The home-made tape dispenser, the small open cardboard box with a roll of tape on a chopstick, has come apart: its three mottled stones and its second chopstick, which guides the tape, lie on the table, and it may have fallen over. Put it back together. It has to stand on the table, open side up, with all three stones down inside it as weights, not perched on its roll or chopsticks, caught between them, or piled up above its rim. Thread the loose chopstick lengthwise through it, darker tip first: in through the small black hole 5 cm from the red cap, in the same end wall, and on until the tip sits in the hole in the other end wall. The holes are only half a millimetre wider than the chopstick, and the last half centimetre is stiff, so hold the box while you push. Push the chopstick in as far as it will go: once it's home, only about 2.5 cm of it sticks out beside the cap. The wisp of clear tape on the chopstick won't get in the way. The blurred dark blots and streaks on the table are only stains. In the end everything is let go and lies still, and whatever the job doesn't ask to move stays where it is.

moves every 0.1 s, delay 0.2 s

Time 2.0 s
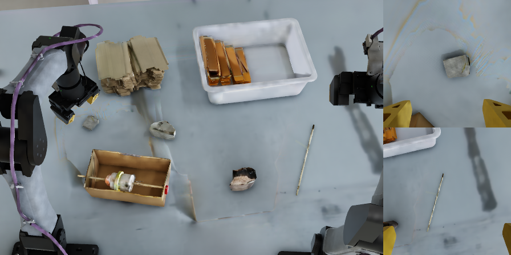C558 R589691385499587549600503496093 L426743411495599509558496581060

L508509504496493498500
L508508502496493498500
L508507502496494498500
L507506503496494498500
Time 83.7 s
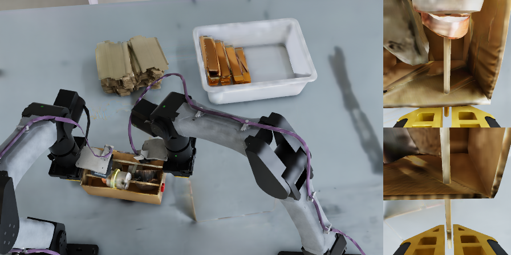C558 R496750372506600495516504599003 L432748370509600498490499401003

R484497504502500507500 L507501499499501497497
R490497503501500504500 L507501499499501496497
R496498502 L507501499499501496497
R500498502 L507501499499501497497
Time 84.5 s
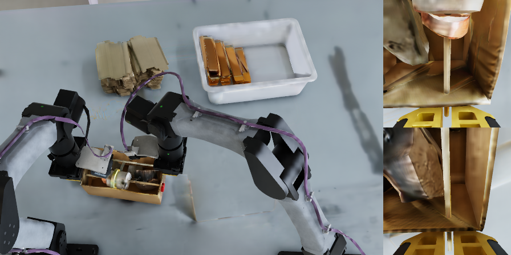C558 R490749373497600497516503599003 L432748370509600498490499401003

R503499501 L506501499499501497497
R503499501 L506501499499501497497
R503499501 L506501499499501497497
R503499501 L506501499499501497497
R503499501 L506501499499501497497
R503499501501500499514 L506501499499501497497
R503499501501500499511 L506501499499501497497
R503500500501500499506 L506501499499501497497
R504501500 L506501499499502497497
R503501500 L506501499499502497497
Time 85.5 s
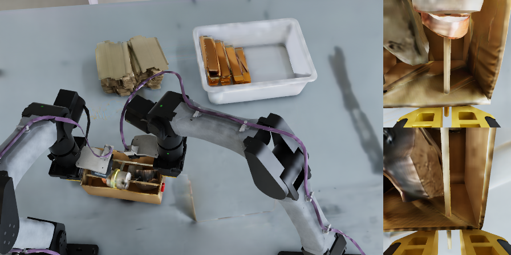C558 R489749373497600497516503599015 L432748370509600498490499400003

R503501500 L506501499499502497497
R506501499 L506501499499502497497
R509500498 L506501499499502497497
R510500498 L506501499499502497497
R512499497 L506501499499502497497
R514497496 L506501499499502497497
R515496496 L506501499499502497497
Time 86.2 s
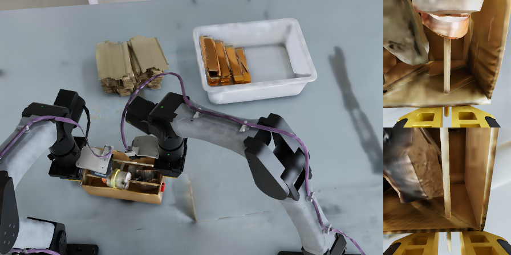C558 R490750373496600498516503599015 L432748370509600498490499400003

R514496497 L506501499499502497497
R512497497 L506501499499502497497
R511498498 L506501499499502497497
R512498498499499497500 L506501499499502497497
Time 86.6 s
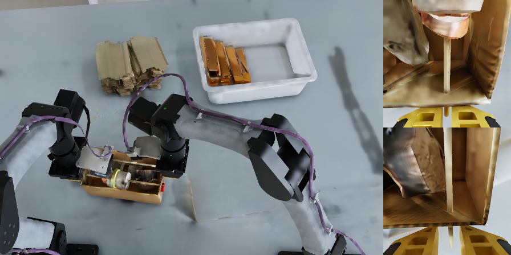C558 R490749372495600499516502599015 L432748370509600498490499400003

R511498498 L506501499499502497497
R512498498499499497500 L506501499499502497497
R511498497 L506501499499502497497
R509498497 L506501499499502497497
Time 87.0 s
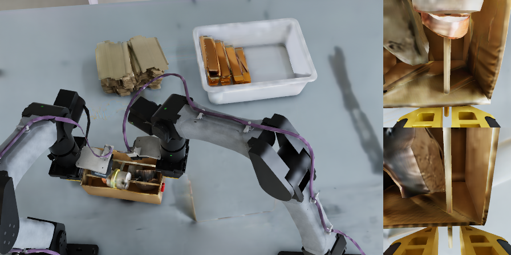C558 R491749373495600499515502599015 L432748370509600498490499400003

R506499497 L506501499499502497497
R505500497 L506501499499502497497
R505501497 L506501499499502497497
R503501498 L506501499499502497497
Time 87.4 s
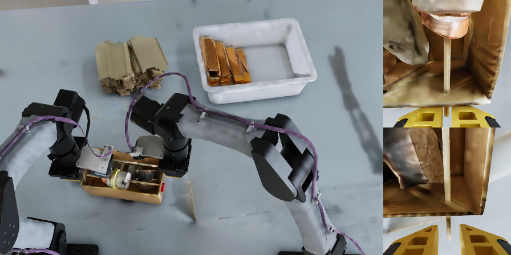C558 R492749372496600499515502599015 L432748370509600498490499400003

R502501499 L506501499499502497497
L506501499499502497497
L506501499499502497497
L506501499499502497497
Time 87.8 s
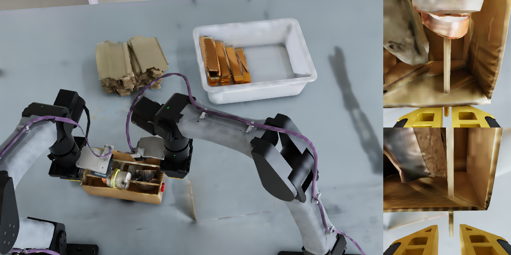C558 R493749372498600498515502599015 L432748370509600498490499400003

R500501501499500501495 L506501499499502497497
R500501502500500501495 L506501499499502497497
R500501502500500501495 L506501499499502497497
R498500501500500501495 L506501499499502497497
R497499501500500501495 L506501499499502497497
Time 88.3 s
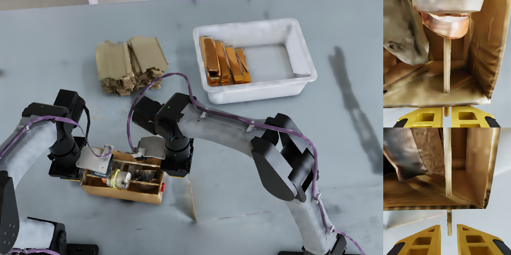C558 R494749372498600498515503599008 L432748370509600498490499400003

R497499501 L506501499499502497497
R497499501 L506501499499502497497
R496499501 L506501499499502497497
R496499501500500501507 L506501499499502497497
R494498501 L506501499499502497497
R491497502 L506501499499502497497
R488497502 L506501499499502497497
R485497503 L506501499499502497497
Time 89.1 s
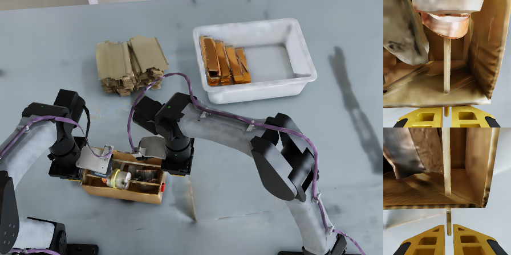C558 R494749372498600498515503599003 L432748370509600498490499400003

R482499503 L505501499499502497497
R479500504501501503500 L504501499499502498497
R479500504501500504500 L504501499
R477500504501500505500 L504500499
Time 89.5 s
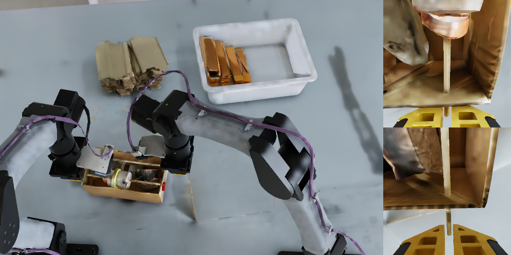C558 R495748373502600496515503599003 L433748370510599498491499400003

R474500504502500505500 L504500499499502498497
R473500504502500506500 L504500499499502498497
R474500504503500507500 L504500499499502498497
R475500504503501507500 L504501499499502498497
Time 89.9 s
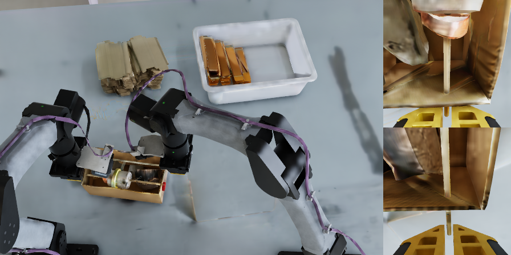C558 R494748373504600495515504599003 L433748370510599498491499400003

R475499504503501507500 L504501499499502498497
R475500504503501507500 L504500499499502498497
R475500504503501507500 L504501499499502498497
R478500503503501507500 L504501499499502498497
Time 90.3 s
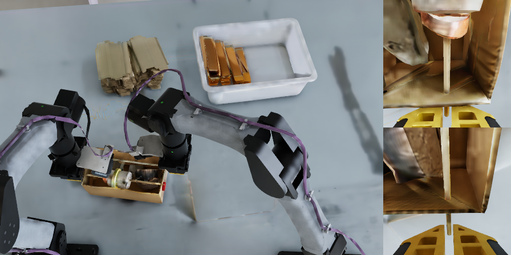C558 R493748373504600495515504599003 L433748370510599498491499400003

R481500503502501507500 L504500499499502498497
R481500503502501508500 L504500499499502498497
R481500504502500508500 L504501499499502498497
R482500504502500507500 L504500499499502498497
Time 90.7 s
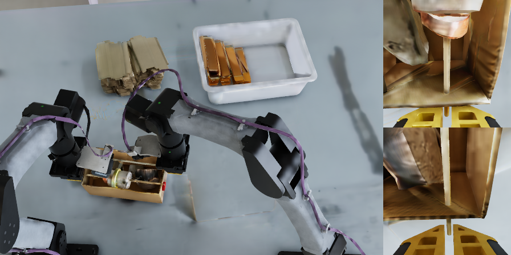C558 R493748373505600496515503599003 L433748370510599498491499400003

R482500504502500507500 L504500499499502498497
R483500503502500507500 L504500499499502498497
R487500503501500506500 L504501499499502498497
R487500503501500506500 L504500499499502498497
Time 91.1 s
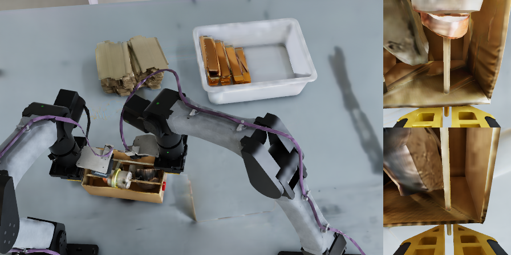C558 R491748373504600497515503599003 L433748370510599498491499400003

R487500503501500506500 L504500499499502498497
R487500503501500506500 L504500499499502498497
R487500503501500506500 L504500499499502498497
R487500503501500506500 L504501499499502498497
R487500503501500506500 L504500499499502498497
R487500503501500506500 L504500499499502498497
R487500503501500506500 L504500499499502498497
R487500503501500506500 L504500499499502498497
R491502502501500506490 L504500499499502498497
R496504502501500506497 L503500499499502498497
R498504501501500506526 L503500499499502498497
R500504501501500506526 L502501499499502498497
R508502499500499504517 L502501499
R514502496 L502501499
R517502495 L502501499499502498525
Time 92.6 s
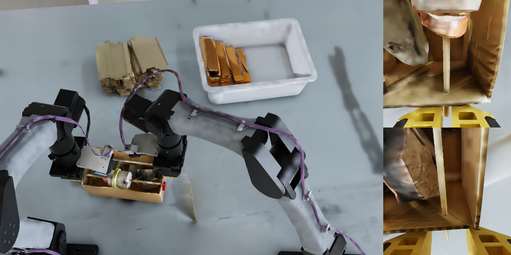C558 R490749374500600499516501599027 L433748370510599498491499400003

R520502494 L501501499499502498525
R526488493497499498500 L501500501500502498518
R532474493497499497500 L501499504502502497500
R533473493497499496500 L501499504502502497500
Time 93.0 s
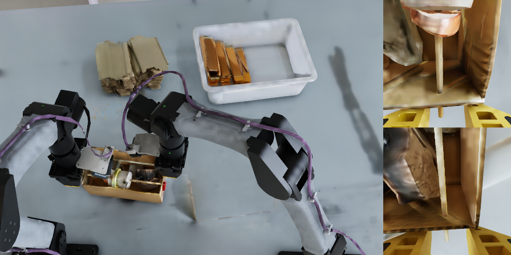C558 R490749374495600500516501599027 L432748369509599495491496400027

R545467491497499493500 L496483504502502498500
R557466490496499490500 L491467505502503498500
R568464489495499488500 L480455506502503499500
R566475487494499485500 L479463503502502501500
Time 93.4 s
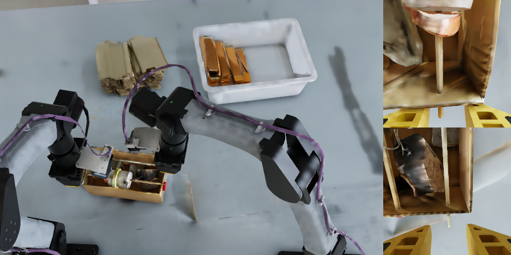C558 R489739374485599503516499599027 L433746370513599495490496401027

R570477483493498484500 L472466496500503503500
R562491481492498482500 L474472490498504504500
R556499482492498482500 L474471494499503504500
R551504483492498482500 L479477494499503505500
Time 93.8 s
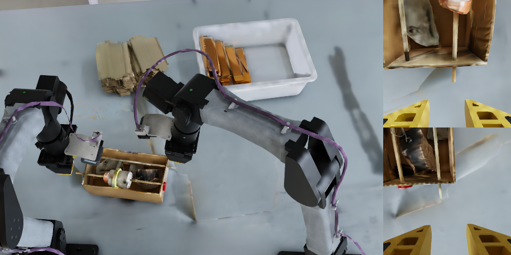C558 R495729375482598505517498599027 L427737373516599498491499400027

R548506484492498483500 L482482492498503505500
R547506484492498483500 L484484492498503505500
R547506485493498483500 L483484494498502505500
R544506485493499484500 L483484495499502505500
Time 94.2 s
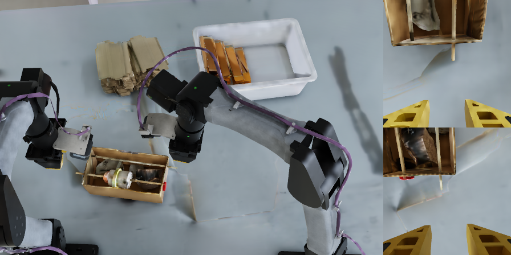C558 R497728375484599504516498599027 L424732373516599498490500401027

R536504485494499486500 L483485495499501505500
R527503487495499488500 L484486494499501505500
R520502489496500491500 L487488494499501505500
R515502492496500493500 L488490494499501505500
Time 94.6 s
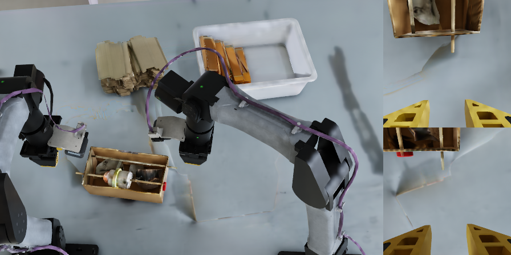C558 R504729373491600501515500599027 L422730374516599498490500401027

R510501494497501495500 L489491494499501505500
R505500496498501497500 L489491494499501505500
R502500498 L489491494499501505500
L489491495499501505500
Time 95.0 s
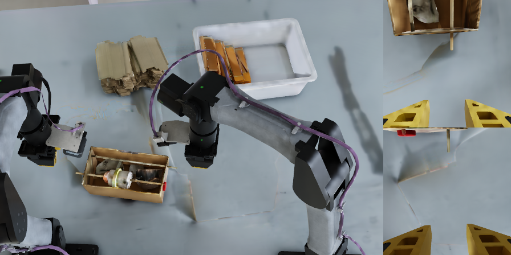C558 R508729371497600498514503599027 L422730373516599498489499401027

R498500501 L490493495499501505500
R498500501 L492496496499501504500
R498500501 L495498496499500503500
R498500501 L497499498
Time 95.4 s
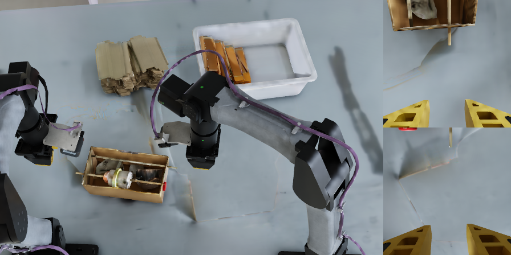C558 R508729370498600497514503599027 L420728372514599497488498401027

R498500501 L498499500
R498500501
R498500501
R498500501
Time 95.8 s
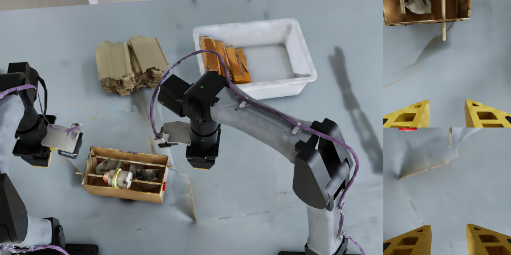C558 R508729370498600497515503599027 L419728372512599496488497401027

R498500501
R498500501
R498500501
R498500501
R498500501
R498500501
R498500501
R498500501
R498500501
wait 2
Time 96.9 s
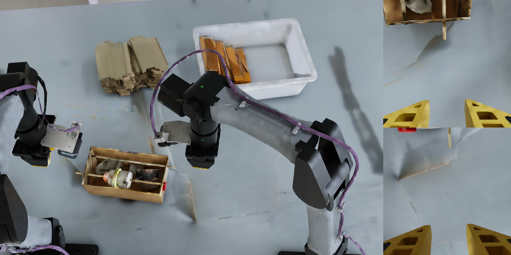C558 R508729370497600498515503599027 L419728372512599496488497401027

done
